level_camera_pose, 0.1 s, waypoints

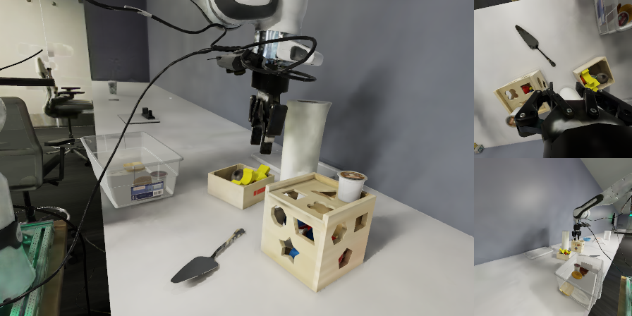R 57 167 594, -9 100 -1, -27 -1 96, 60. Camera 359, 1 31 95, 100 -5 0
R514542399491600499473499596060

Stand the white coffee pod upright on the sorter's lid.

R504544403492600500475498597060
